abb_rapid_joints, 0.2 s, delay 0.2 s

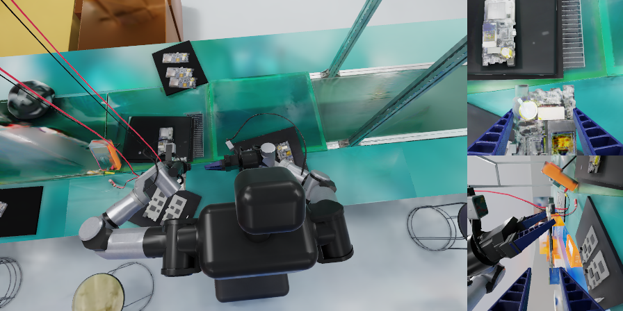R joints -40 -20 52 -63 -145 53 -117, 308 160 172, 0 100 0, 0 0 -100, 35. L joints -8 76 -19 -138 42 72 34, 340 291 163, 49 -1 -87, -4 -100 -1, 71. Camera 0 55 1288, 30 -2 -95, -9 -100 -1
T_ROB_R: MoveAbsJ [-39.8,-20.1,52.2,-63.1,-144.9,52.6,-117.4], vmax, fine, tool0;
T_ROB_R: g_MoveTo 34.8;
T_ROB_L: MoveAbsJ [-8.5,75.7,-18.8,-138.1,41.9,71.9,34.3], vmax, fine, tool0;
T_ROB_L: g_MoveTo 70.8;

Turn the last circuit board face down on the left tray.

T_ROB_R: g_MoveTo 35.6;
T_ROB_L: MoveAbsJ [-21.6,63.0,-27.7,-141.4,33.8,89.2,25.7], vmax, fine, tool0;
T_ROB_L: g_MoveTo 29.9;
